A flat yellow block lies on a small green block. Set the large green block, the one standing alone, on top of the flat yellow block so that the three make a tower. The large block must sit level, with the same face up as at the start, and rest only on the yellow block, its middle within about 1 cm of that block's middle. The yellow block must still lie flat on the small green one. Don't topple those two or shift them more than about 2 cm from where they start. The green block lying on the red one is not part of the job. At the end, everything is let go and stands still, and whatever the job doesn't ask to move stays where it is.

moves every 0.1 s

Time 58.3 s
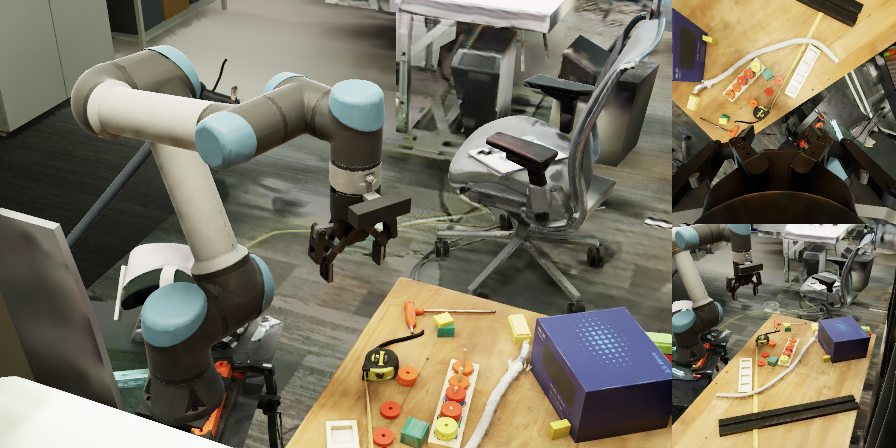C533 R502694512499600501415500448085

R495487495
R490473489501500498500
R483456484502499496500
R479450484504499495500
R475445487504499494494
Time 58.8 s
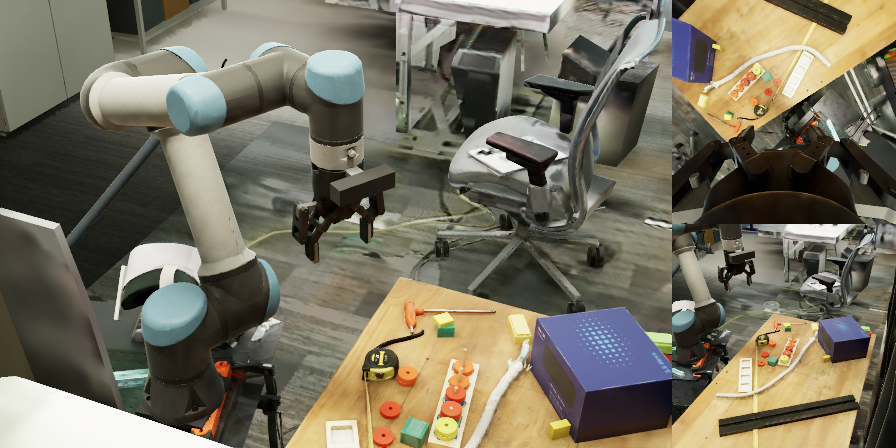C533 R497681507503600503415504447085

R474445489505499494494
R472445493505498492493
R471445495506498492500
R469446499506498491500
R468446501507498491500
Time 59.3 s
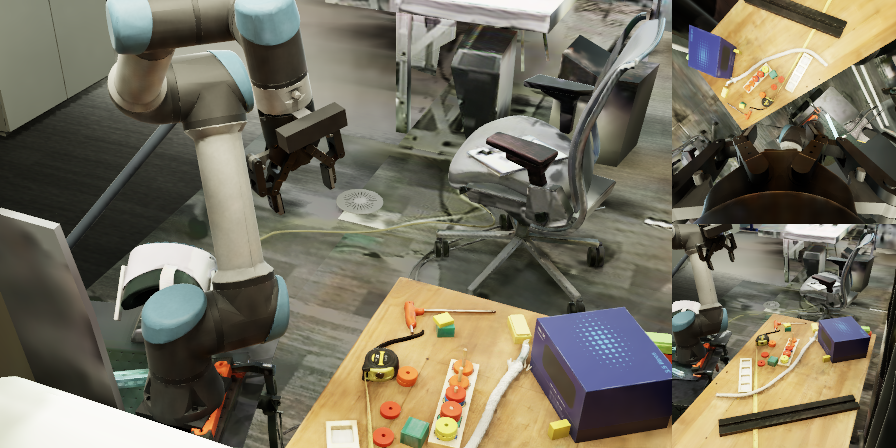C533 R483654505516598512418520446077

R467448503507498490500
R467448504507498490500
R466449507507498490493
R465449508507498489493
R465451510508498489493
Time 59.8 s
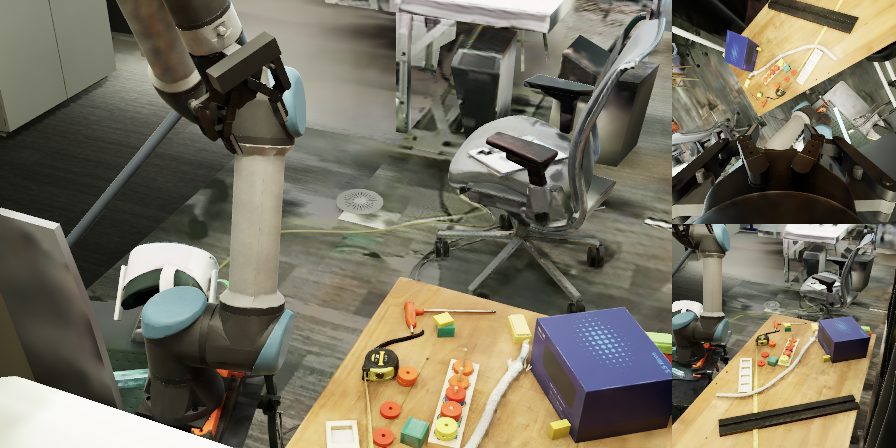C533 R468630508531592523425538446070

R465453510508498489500
R466456511508497489500
R467459511507498489500
R471465511506498491500
R475469510506499492500
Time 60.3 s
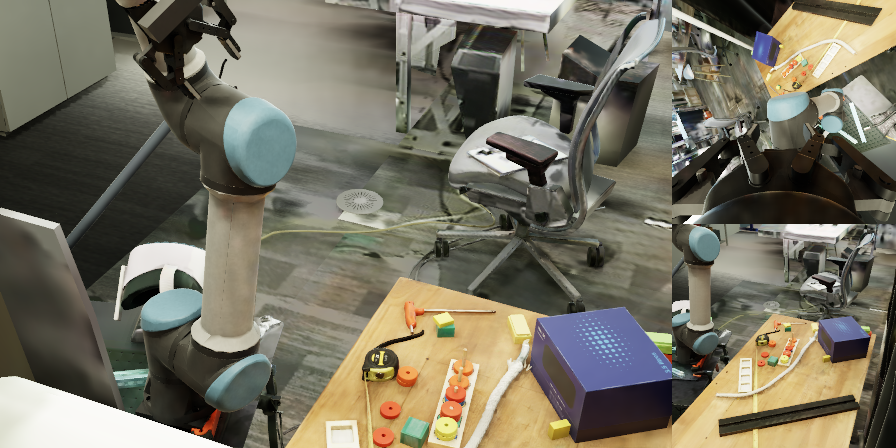C533 R454612514544583533434555449069

R485482506504499495500
R493493502
hold
hold
hold
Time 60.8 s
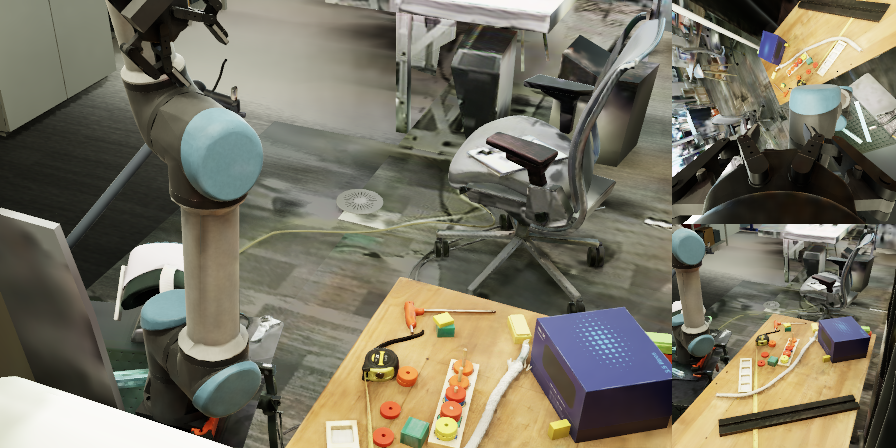C533 R451608515547581535436558450069

R499500499498500501500
R497501496493500505500
R495503492486500510500
R491504488480500516500
R488504485477500522500
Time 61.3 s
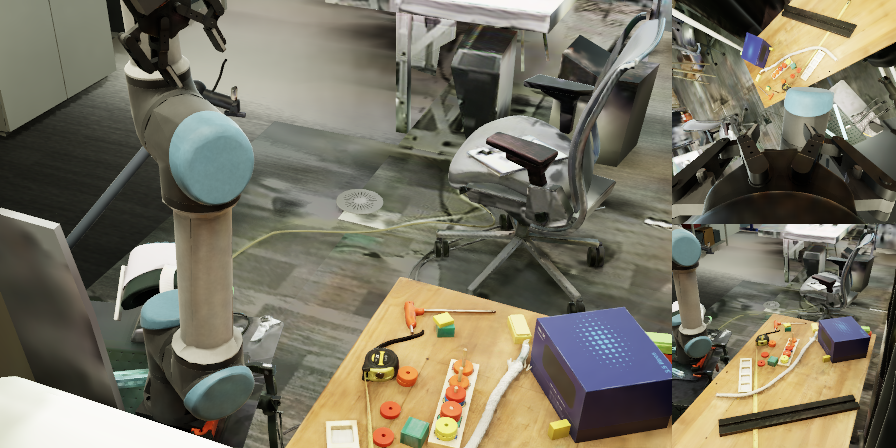C533 R449609512534592520429539441069

R485504483477500528500
R483503483480499533500
R482502483485498536500
R482501484491498537500
R483500487496498535500
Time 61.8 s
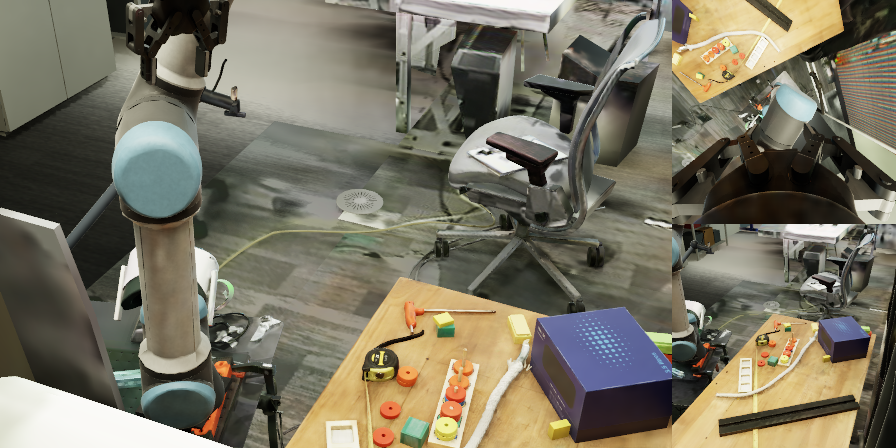C533 R441611506481598497426483435069

R485499489500499530500
R489499492503500523500
R493499494503500514500
R496500497502500506500
R498499499
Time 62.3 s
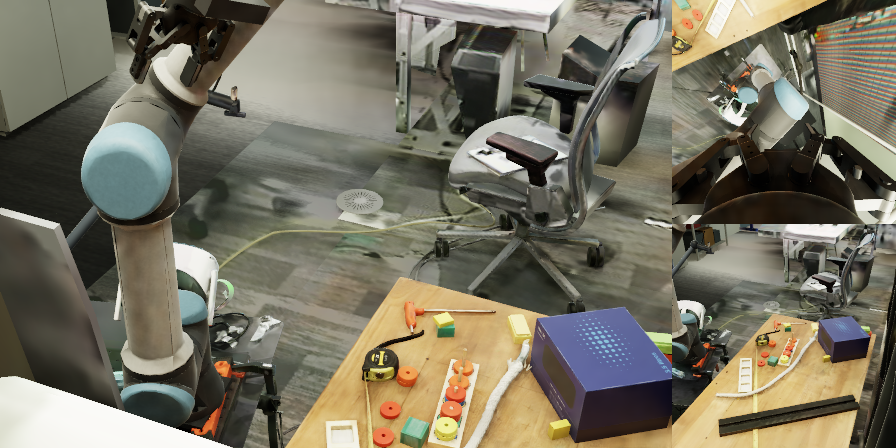C533 R437610503455589500433466434069

hold
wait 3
R502502500
R510507500
R522515500501499498500
R534524501501498497500
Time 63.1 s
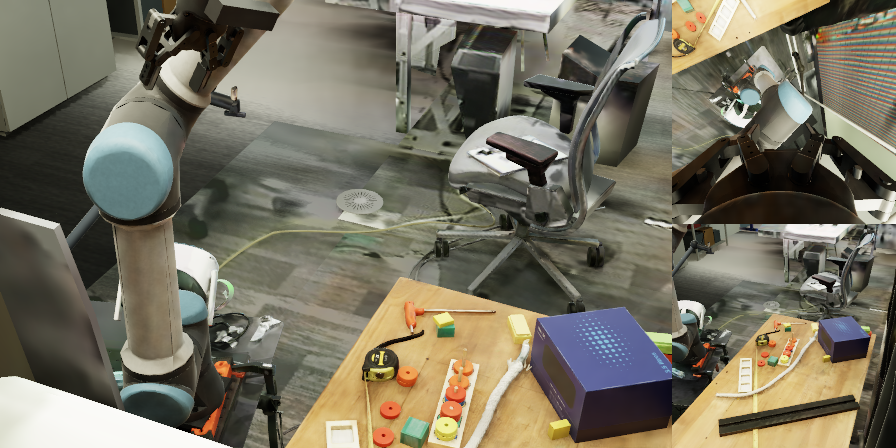C533 R440612503455589501433467434069

R545533501502497496500
R554542501502496496500
R562550500503495495500
R567558500502495494500
R571566500502495494500
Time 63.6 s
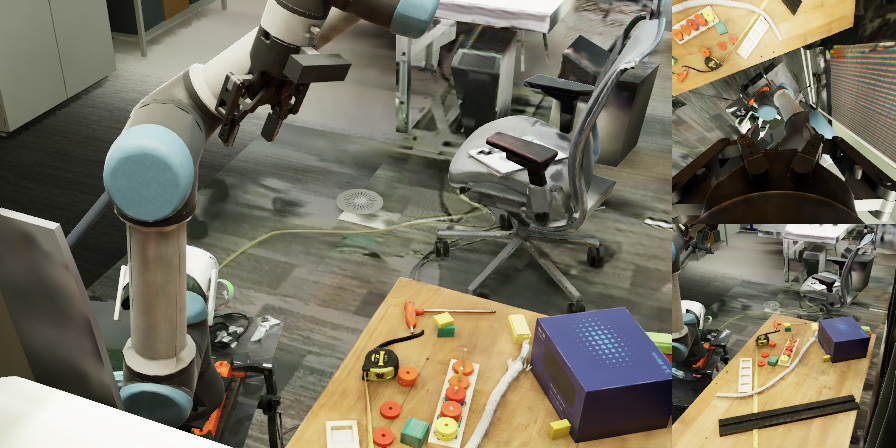C533 R468635502464593501435475428069

R573574500502494493500
R573580499503493493500
R571586498503493492500
R568591497503493493500
R563594497502493492500
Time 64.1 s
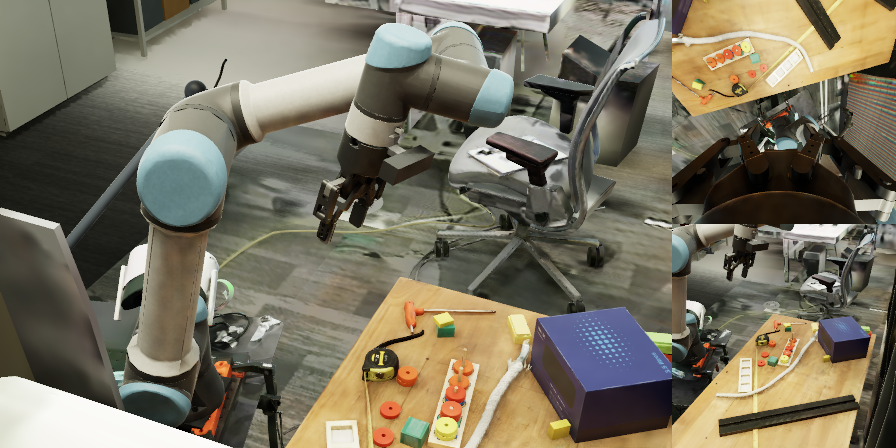C533 R499672500475597501441486421069

R558596497502493492500
R552596497502493492500
R547596496501493493500
R540593496501493493500
R533590496501493493500
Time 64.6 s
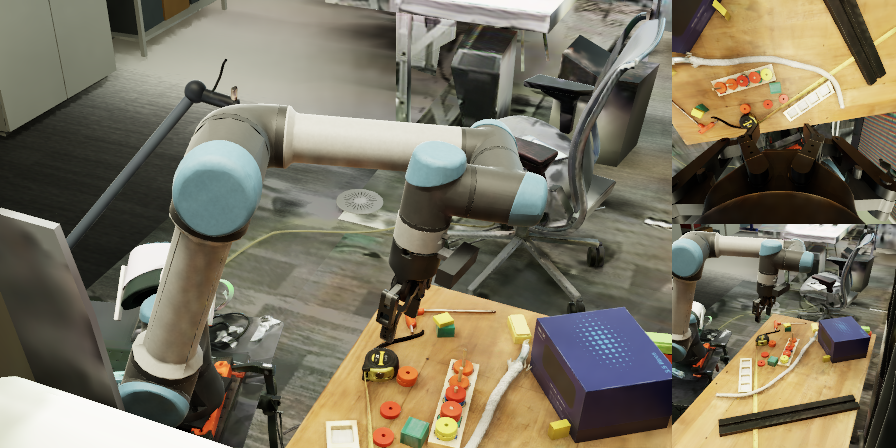C533 R521714498488599501448494415069

R527584496501493493500
R521578496500494494500
R516570497500495495500
R511562497500496495500
R508553497500496496500
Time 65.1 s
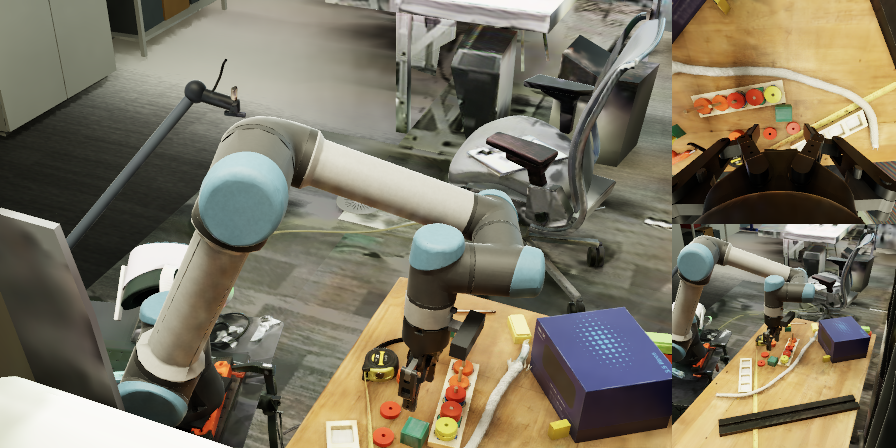C533 R530746496497600500456499410069

R505542497500497497500
R503531498500497498500
R501519499
R500509499
R500504499
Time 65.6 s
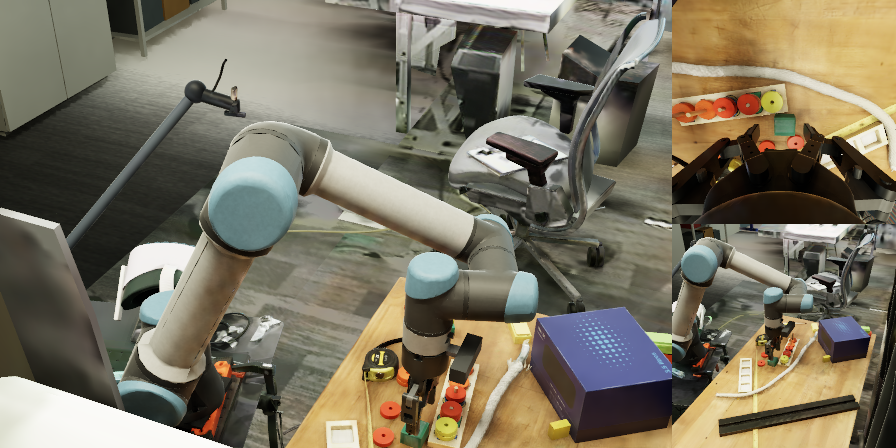C533 R531756496500600500459500409069

hold
hold
hold
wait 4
R498503500500500500488
R497507499500501500488
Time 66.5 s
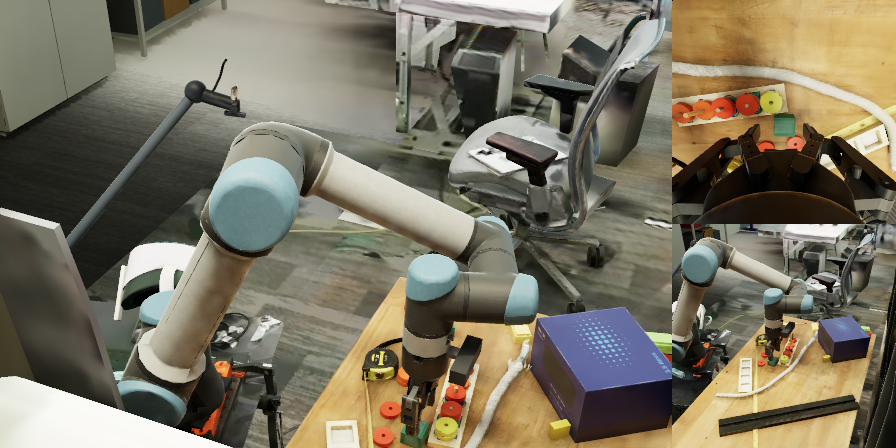C533 R531757495500600500458500409063

R496509498500501500490
R497506498
R497505499
R498506500
R498507500
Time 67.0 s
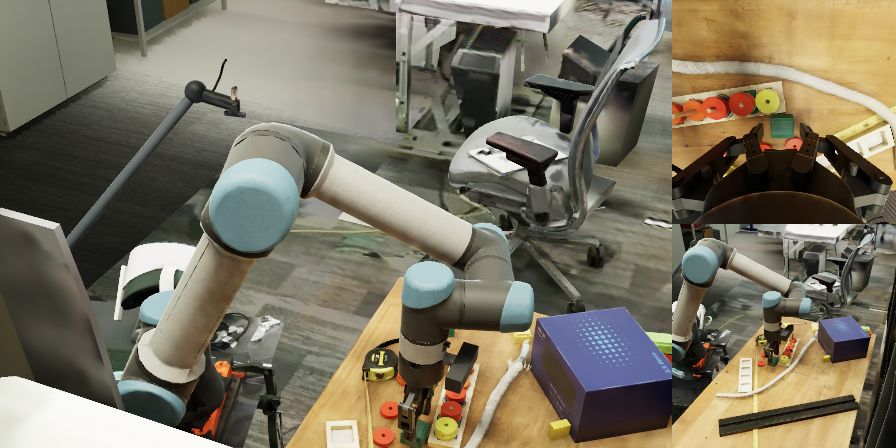C533 R530760495500600500458500409058

R498507500
R498504500
R499504500
R499504500
R499505500
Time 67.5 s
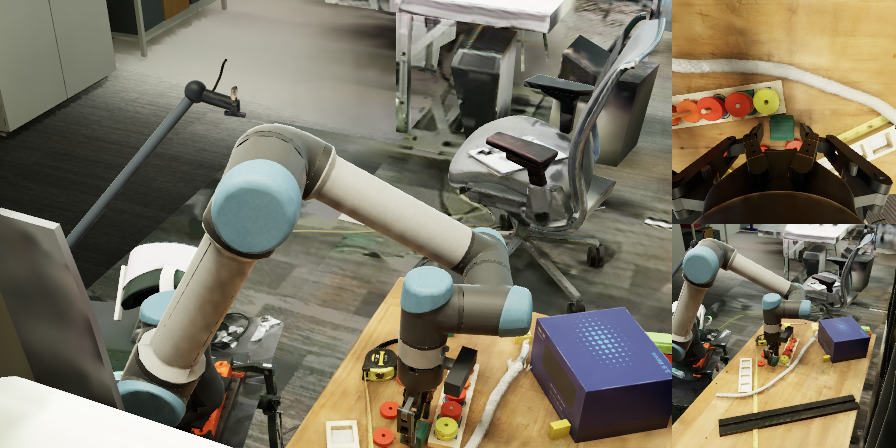C533 R529763495500600500458500409058

R499505500
R500504500
R499504500
R499503500
R499503500
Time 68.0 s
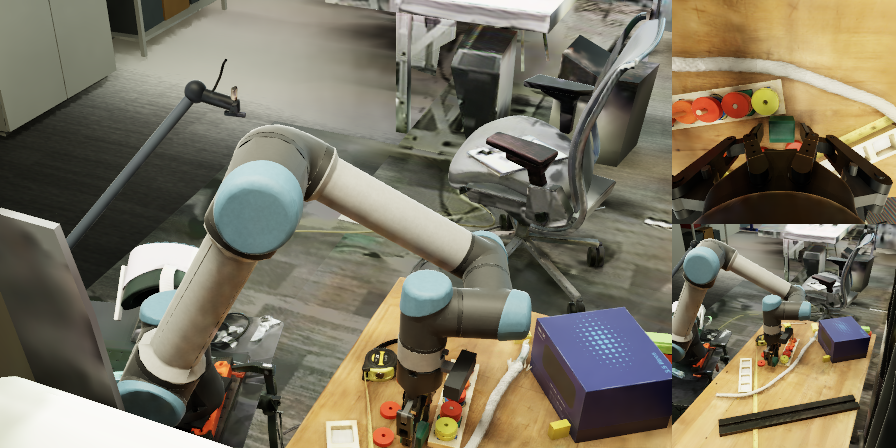C533 R529764495500600500458500409058

R500503500
R499503500
R499503500
R499503500
R500503500
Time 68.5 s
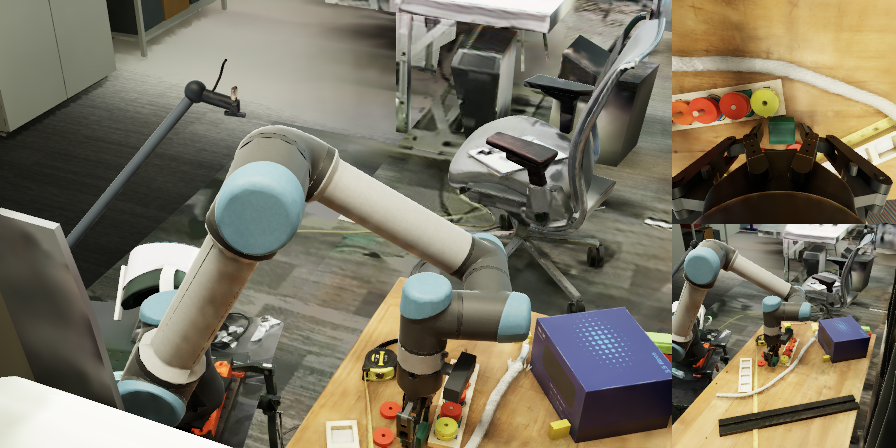C533 R529765495500600500458500409058

R499503500
R499503500
R499503500
R500502500
hold
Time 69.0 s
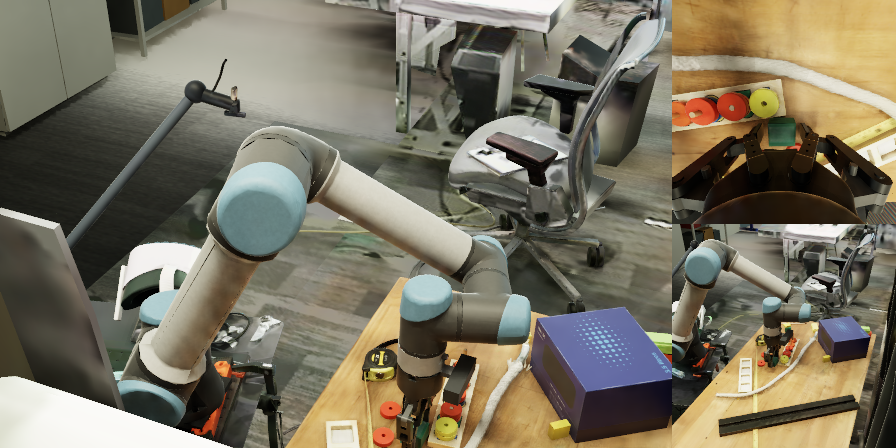C533 R529766495500600500458500409058

hold
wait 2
R499500500500500500460
R499500500500500500460
R500500500500500500460
R500499500500500500460
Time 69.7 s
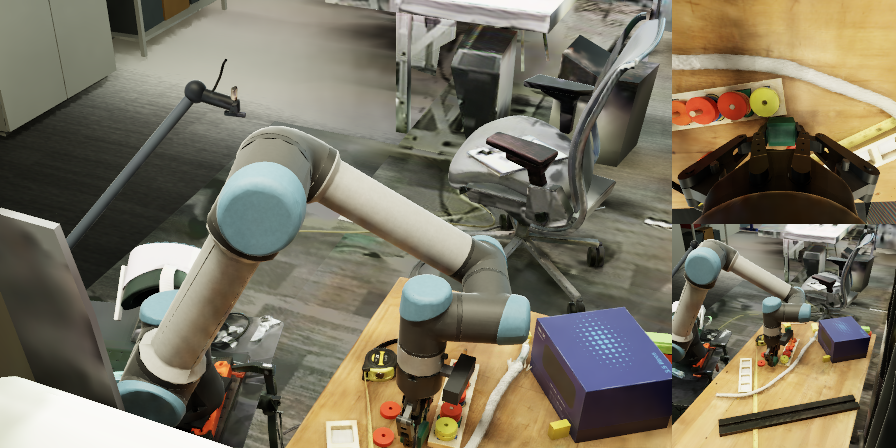C533 R529766495500600500458500409037

R501498500500500500463
R501499500500500500463
R501497501500500500463
R501498501
R501499501
R501499501
R501499501
R501489501
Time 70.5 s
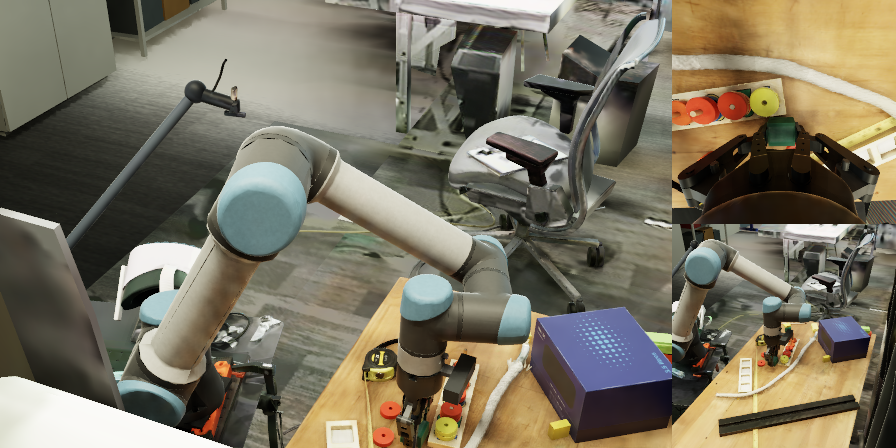C533 R529766495499600500458500409037

R501479501
R501465503
R502459506
R503456515
R504458523
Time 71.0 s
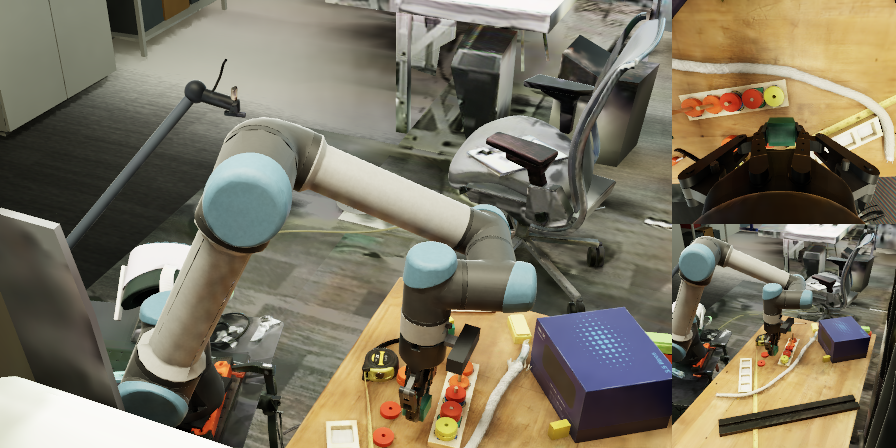C533 R530752497499600500458500409037

R503473519
R502487509
hold
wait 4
R504500508
R513501531
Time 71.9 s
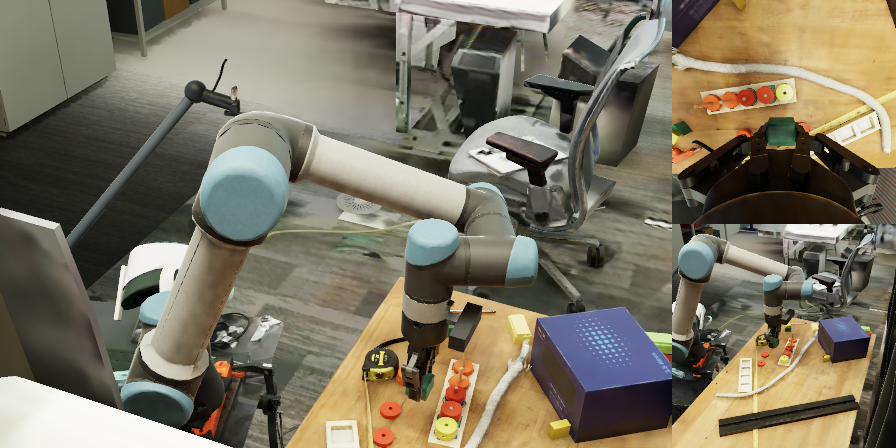C533 R531746504500600500458500409037

R523503563
R528505593
R524507612
R515507620
R504507615
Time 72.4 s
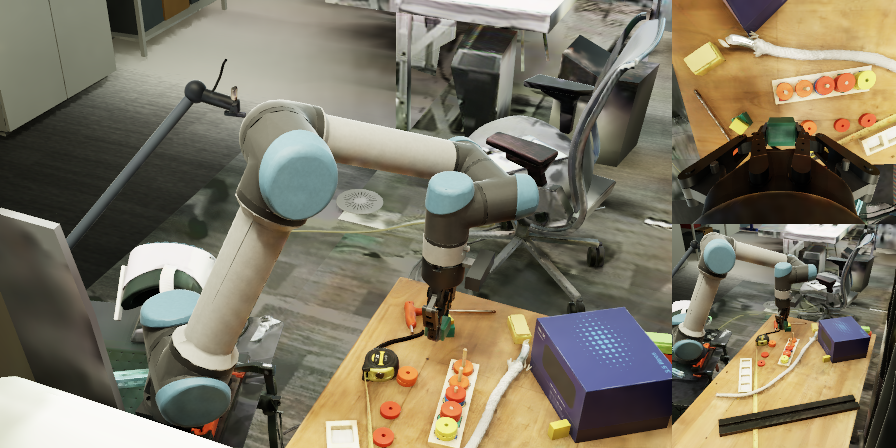C533 R543747547500600500458500409037

R496506596
R493506563
R495504529
R498503507
R500502500
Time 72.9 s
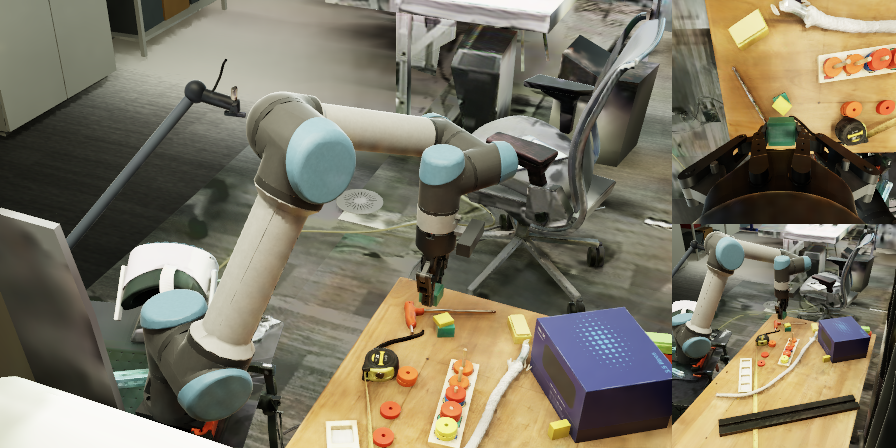C533 R542748568500600500458500409037

R500502500
R500502500
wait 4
R503502498
R506504497
R509506496
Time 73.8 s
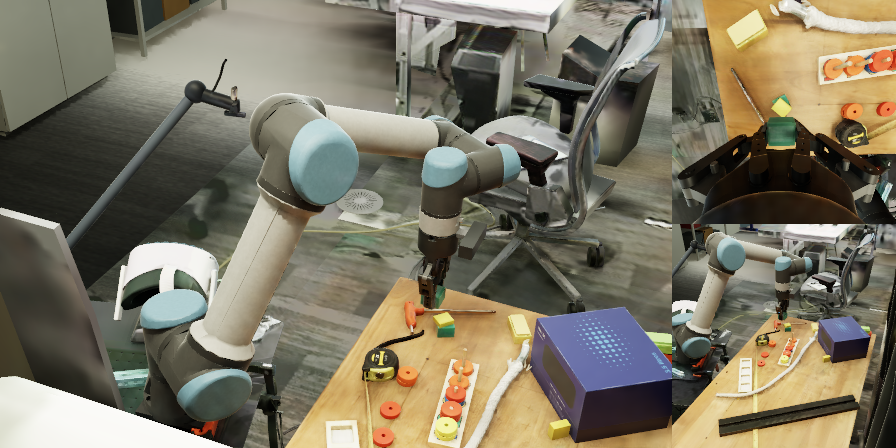C533 R543749567500600500458500409037

R507505496500499500490
R507505496
R507506496
R508506496
R506505497
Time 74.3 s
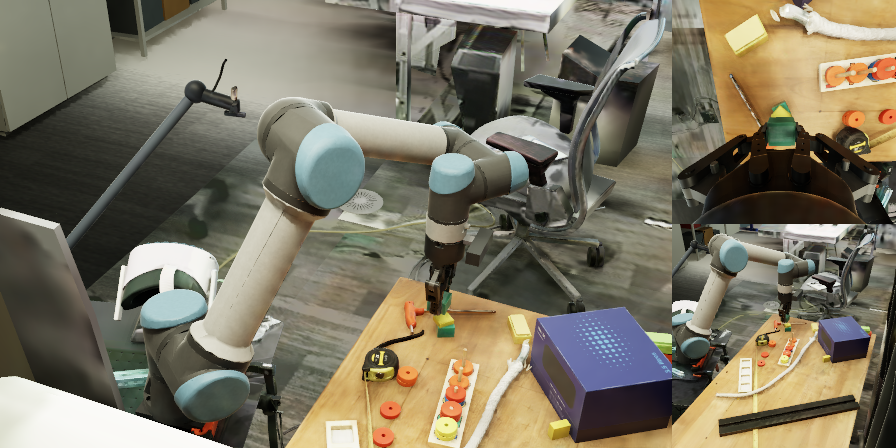C533 R546752566499600500459500409037

R505504497
R505505497
R505505497
R505505498
R503503498
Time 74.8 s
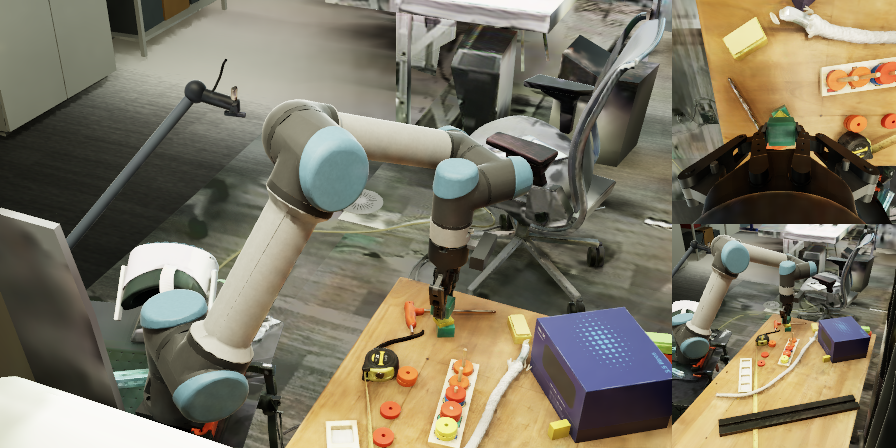C533 R548754565499600500459500409037

R503503498
R502504498
R502505498
R502504498
R501504498
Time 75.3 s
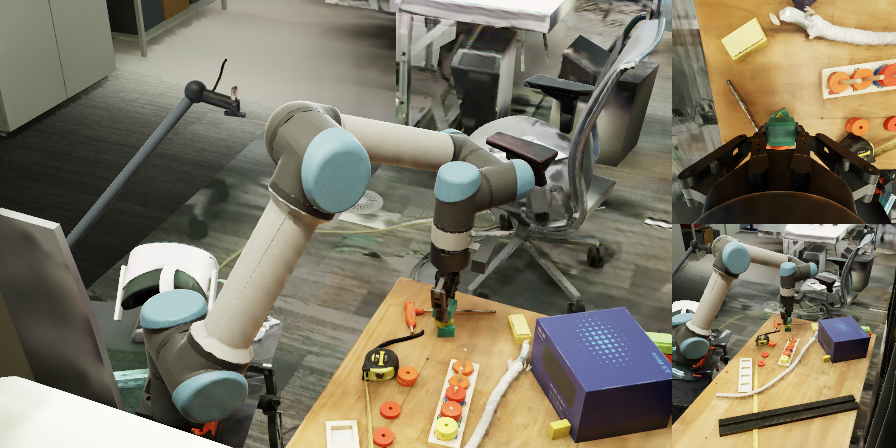C533 R549755565500600500459500409037

R501503498
R501503499
R500503498
R500504499
R500504499
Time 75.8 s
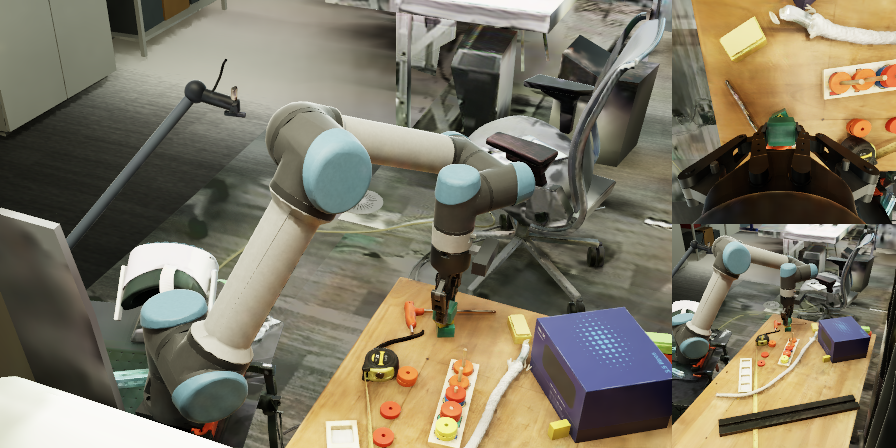C533 R549756565500600500459500409037

R500504499
R500504499
R499504499
R499504499
R499504498
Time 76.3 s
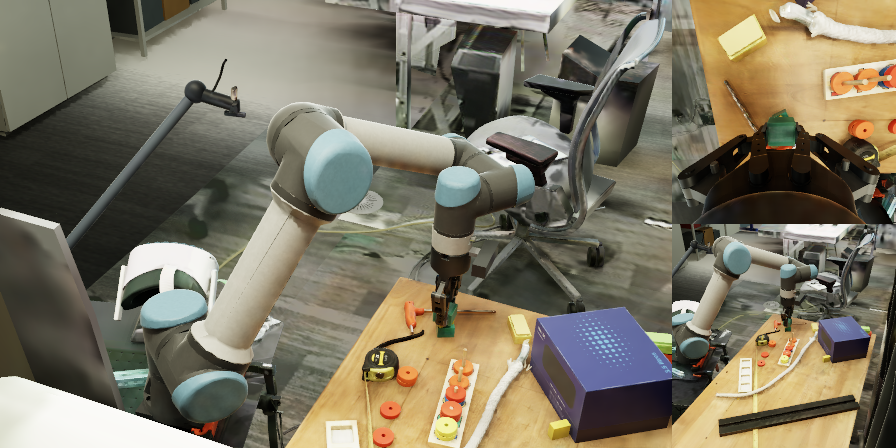C533 R549758565500600500459500409037

R499504499
R499504499
R500500500
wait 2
R499502500
R499502500500500500521
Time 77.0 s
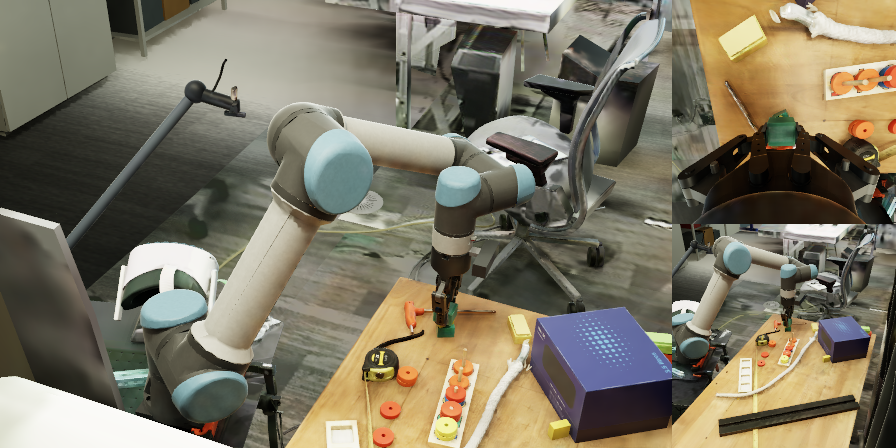C533 R549757565500600500458500409037

R500501500500500500521
R500500500500500500521
R500499500500500500514
R500487500
R500476499
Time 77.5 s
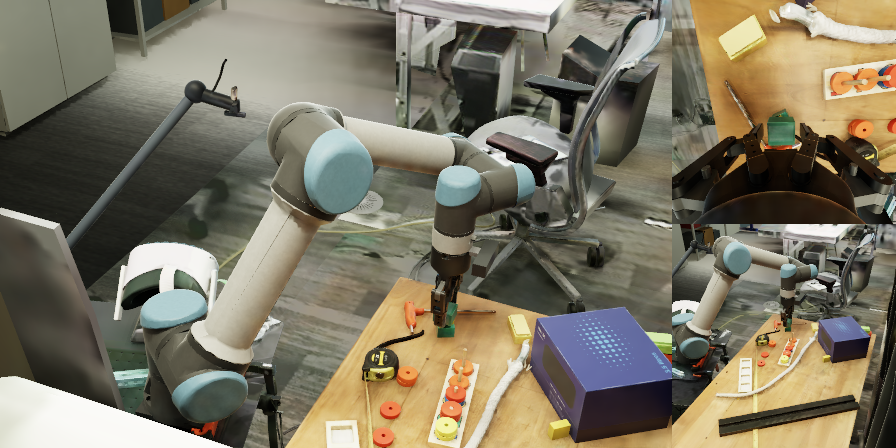C533 R549756565499600500458500409058

R500458500
R500448500
R501460500
R501481500
R501497500
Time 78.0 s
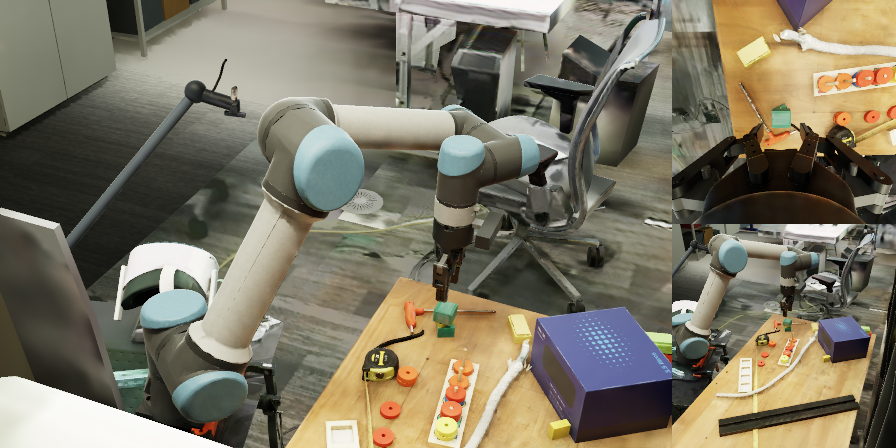C533 R549742565499600500458500409058

R501497500
R500497500
R500498500
hold
hold
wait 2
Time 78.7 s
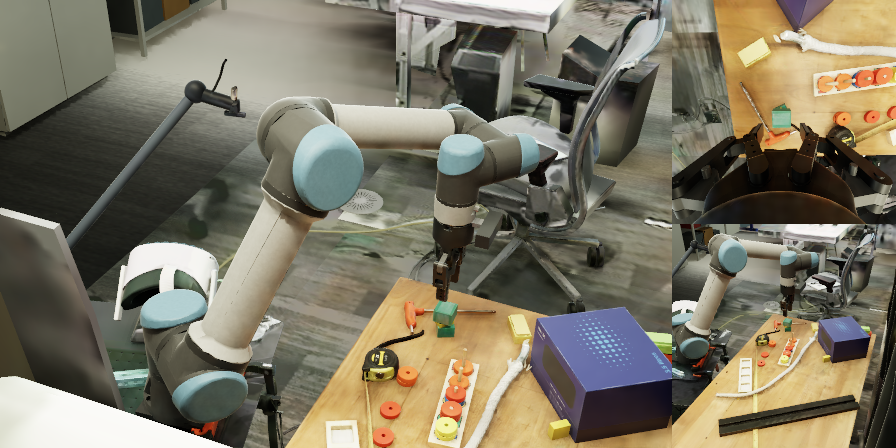C533 R549742565500600500458500409058

hold
hold
hold
hold
hold
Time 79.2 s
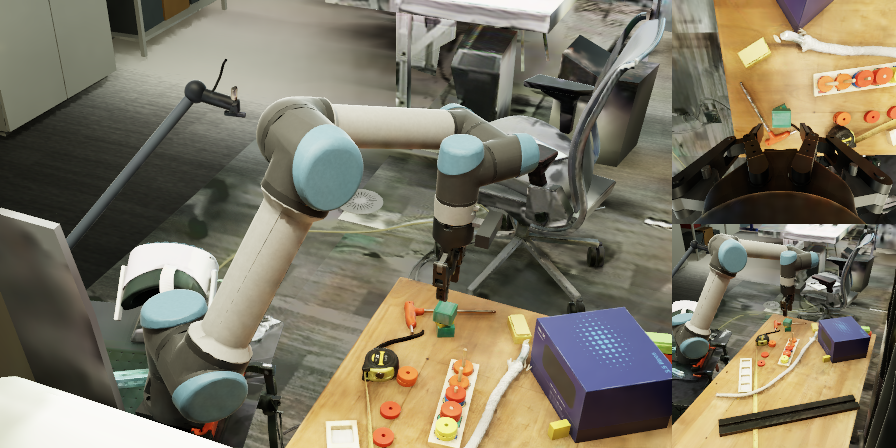C533 R549742565500600500458500409058

hold
hold
hold
hold
hold
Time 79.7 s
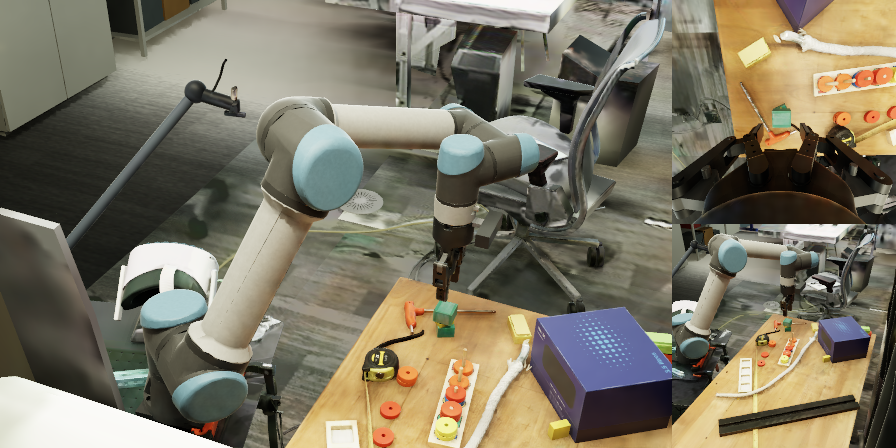C533 R549742565500600500458500409058

done
